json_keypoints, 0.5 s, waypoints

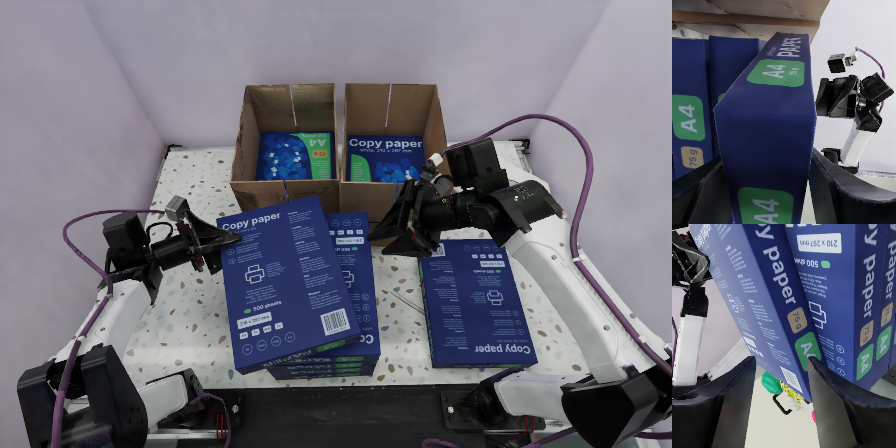R 241 -70 290, 22 75 -62, -17 -60 -78, 45. L 276 209 217, 49 -86 -14, 8 -11 99, 53. Camera -80 -1 851, 54 1 -84, 0 -100 -2
{"right": {"points": [214.0, -160.2, 364.3, 246.3, -50.6, 315.3, 235.1, -89.1, 264.5]}, "left": {"points": [216.8, 311.7, 233.0, 279.0, 204.7, 252.9, 273.2, 212.7, 180.7]}}

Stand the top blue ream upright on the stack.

{"right": {"points": [243.7, -166.4, 357.0, 269.9, -43.1, 374.1, 275.9, -61.9, 292.1]}, "left": {"points": [220.3, 311.5, 237.4, 282.7, 207.7, 239.0, 281.4, 211.6, 206.7]}}
